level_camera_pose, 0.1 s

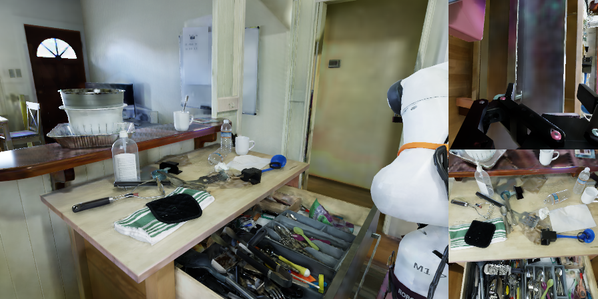R 615 505 807, -87 43 24, -37 -89 26, 88. Camera 459, 0 28 96, 100 -1 0
R654626452413543524463411526088

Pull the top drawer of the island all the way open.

R651624452414543526464411528088
